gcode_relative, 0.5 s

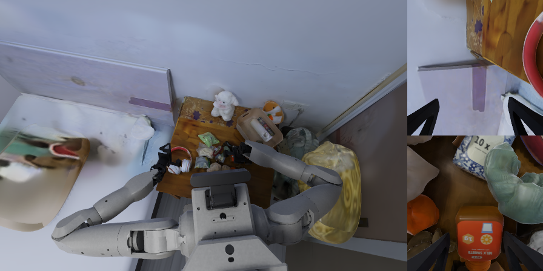R 404 -177 44, 2 16 -99, 100 -8 0, 62. L 462 243 182, 85 -30 -43, -41 13 -90, 79. Camera 38 54 1375, 38 -2 -92, -10 -100 -2

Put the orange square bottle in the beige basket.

T1 G91 G1 X1.2 Y1.4 Z-10.3 A0.0 B0.0 C0.0 S61.9
T2 G91 G1 X0.0 Y0.0 Z0.0 A0.0 B0.0 C0.0 S80.4
